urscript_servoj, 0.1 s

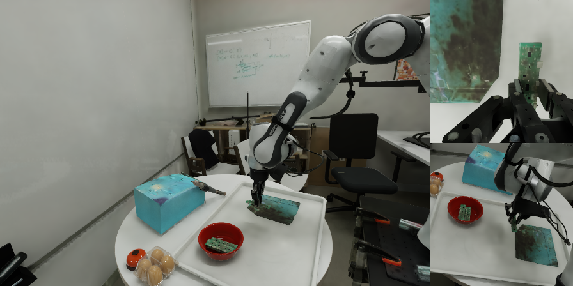R joints 12 33 -12 -123 18 156 -16, 567 -13 97, 2 2 -100, -4 100 2, 25. Camera 302 740 590, 50 -82 -27, -86 -51 -5
servoj([0.2032, 0.5789, -0.2052, -2.1394, 0.3178, 2.7225, -0.2719])
rq_move(181)

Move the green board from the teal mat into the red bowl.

servoj([0.2948, 0.6073, -0.2348, -2.0682, 0.2788, 2.6487, -0.1522])
rq_move(255)
